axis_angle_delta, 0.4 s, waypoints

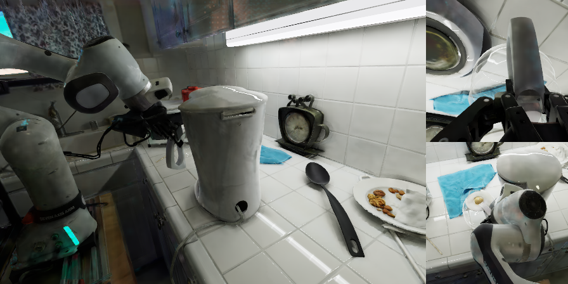R 363 -92 160, 45 17 -87, -37 93 -1, 30. Camera 159 -707 403, 45 81 -37, 85 -52 -10

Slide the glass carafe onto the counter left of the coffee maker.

position: -0.1 3.5 -0.4; rotation: 0.04 -0.03 1.00 21.9; gripper: 0.0
